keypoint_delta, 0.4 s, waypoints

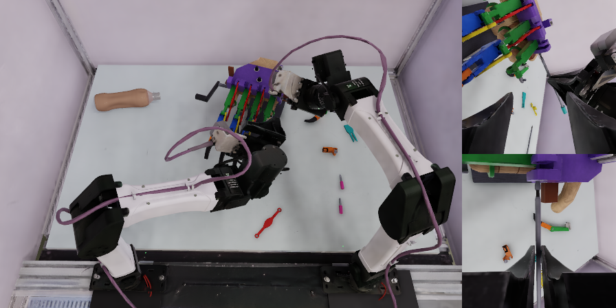R 195 732 589, -32 76 57, 29 -49 82, 6. L 78 695 479, 3 17 99, 43 -89 14, 62. Camera 958, -1 86 51, 100 1 0

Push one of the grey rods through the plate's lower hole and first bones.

R499505498499495505495501496 L500500500502496501498504499
